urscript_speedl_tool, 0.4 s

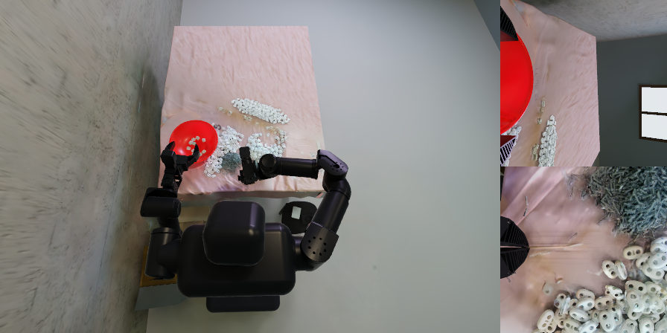R 10 1130 323, 0 100 3, 99 0 17, 0. L -273 924 451, 12 27 95, 99 1 -13, 94. Camera 1158, 2 94 34, 100 -2 0

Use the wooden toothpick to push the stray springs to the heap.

speedl(in_tool([-0.023, -0.058, -0.001, -0.01, -0.02, 0.73]), a=5) # right
rq_move(255) # right
speedl(in_tool([0.000, 0.000, 0.000, 0.00, 0.00, 0.00]), a=5) # left
rq_move(0) # left
